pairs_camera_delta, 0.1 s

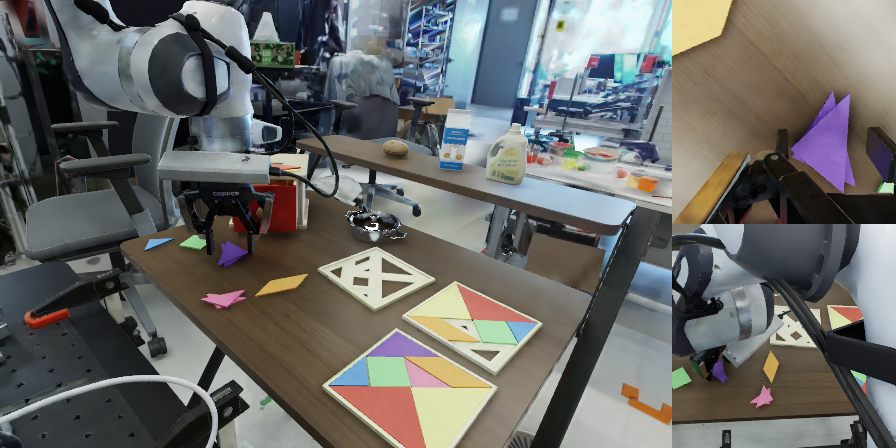R -171 41 628, -5 91 40, -100 -2 -7, 61. Camera 318, 4 -91 -41

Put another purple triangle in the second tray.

position x=+5 y=-1 z=+8 rotation rx=+0.3 ry=-0.8 rz=-0.8 grip=+1
